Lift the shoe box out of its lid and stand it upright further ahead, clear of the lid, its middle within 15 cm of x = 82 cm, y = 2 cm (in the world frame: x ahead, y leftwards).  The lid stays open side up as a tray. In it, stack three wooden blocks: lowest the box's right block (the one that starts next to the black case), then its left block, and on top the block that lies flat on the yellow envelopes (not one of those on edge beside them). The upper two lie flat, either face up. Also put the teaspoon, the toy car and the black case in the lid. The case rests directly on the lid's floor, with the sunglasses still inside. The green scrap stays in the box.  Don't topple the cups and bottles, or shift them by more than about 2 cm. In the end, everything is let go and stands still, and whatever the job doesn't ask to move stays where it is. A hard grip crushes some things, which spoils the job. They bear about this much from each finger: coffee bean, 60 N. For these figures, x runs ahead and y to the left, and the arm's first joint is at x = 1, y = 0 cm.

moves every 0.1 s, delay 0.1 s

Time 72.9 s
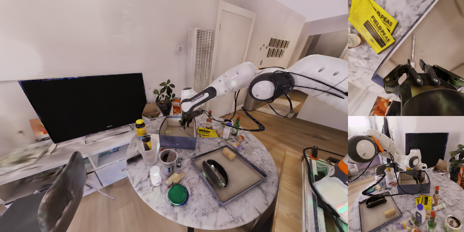C527 R520632451501600509417506444038e594522363

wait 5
R500511503499501501500
R498523506498501502500
R497531507498501502500
R494537508498501503500
R495534504
R497527499
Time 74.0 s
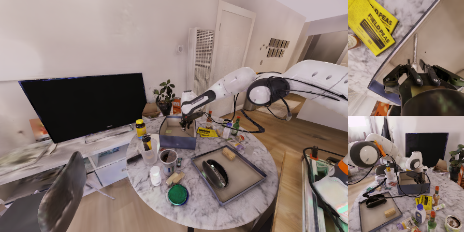C527 R521639452502600507417506445038e595528364

R496517499
R494508500
R492503501501499503500
R492502502501499503500
R493502502
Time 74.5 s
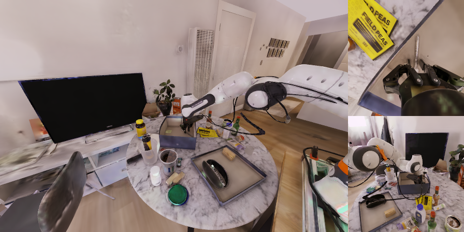C527 R522644451502600506417505445038e595532365

R493502502
R495503501
R497503501
R498503501
hold
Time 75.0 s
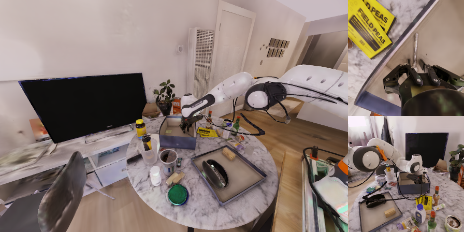C527 R520644452500600507417504445038e595532365

hold
hold
hold
hold
hold
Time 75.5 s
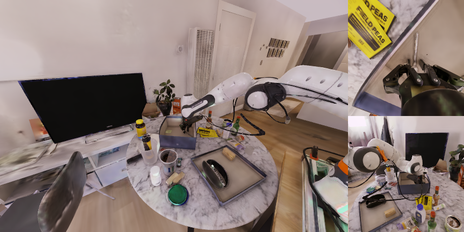C527 R520644452499600507417504444038e595533365

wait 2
R501500499499500500462
R501500499499500500462
R501500499500500500466
R501499500500500499475
R501500499500500499485
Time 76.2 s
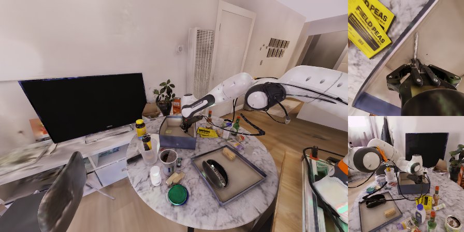C527 R520644452499600507417503444012e595533365

R501500499500500499491
R497486500500500499491
R494472500500500499491
R488449494500501499491
R484431486
R486419468499503499491
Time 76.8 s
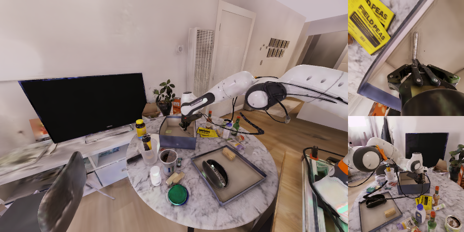C527 R518640453498600508417503444009e595532365

R490415452499504499491
R507425432498506498491
R523436417498506497491
R544453408498507496491
R560467405499507497491
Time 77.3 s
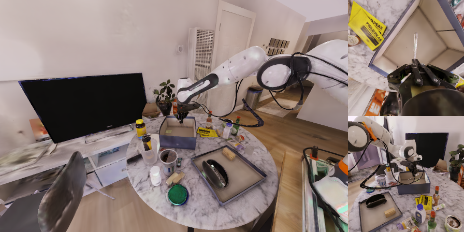C527 R508611439495600507417500445009e595508356

R580487401498508496491
R597507396497508494491
R611527392496508492491
R617538390496507492491
R616541393496507494491
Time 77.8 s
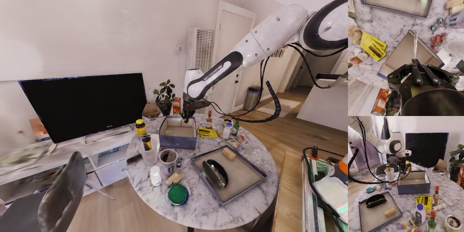C527 R520600414493599508414499449009e605481341

R609534400498507496491
R598524411500506499491
R589516419501506500491
R585518425501506501491
R582522429501506502491
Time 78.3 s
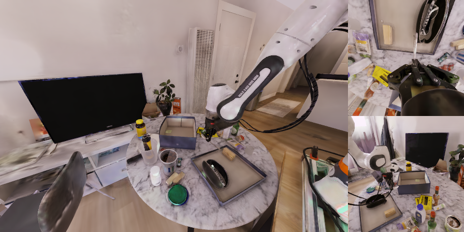C527 R552616383500600505411502454009e616469331

R578531435501505502491
R575538440501505502492
R562543451501505502492
R551546461501504502492
R533545474501503501492
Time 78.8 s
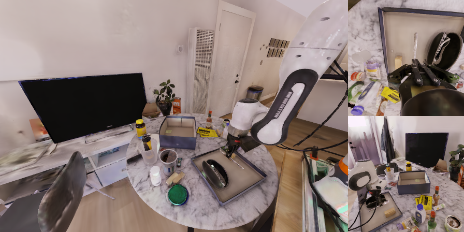C527 R577630364498600505410501457009e619467329

R520543483500503501492
R509534491500503501492
R503526496500503501492
R499515499500503501492
R498507499500503501492
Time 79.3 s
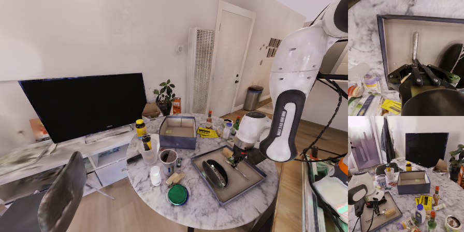C527 R583642359499600506410501457009e608475335

R499502497500503501492
R501500496500503501492
R502499495500503501492
R503499495500503501492
R503499495
